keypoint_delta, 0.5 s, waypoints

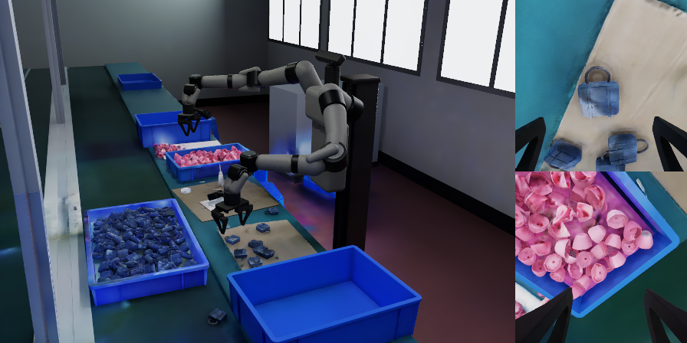R -312 599 2179, 0 100 1, -36 1 -93, 60. L -86 753 1511, 0 100 1, 71 -1 71, 89. Camera 817, 0 34 94, 100 0 0

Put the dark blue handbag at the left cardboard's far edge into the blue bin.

R500500500502500505498500496 L500540499479501488520500513
